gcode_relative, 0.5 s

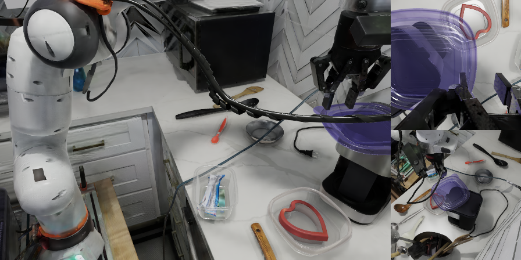R 560 -268 330, 2 1 -100, -91 42 -2, 39. Camera 118 -554 592, 35 74 -58, 90 -44 -2

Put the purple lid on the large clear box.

G91 G1 X0.4 Y0.3 Z-0.2 A-0.3 B0.1 C-0.2 S39.6
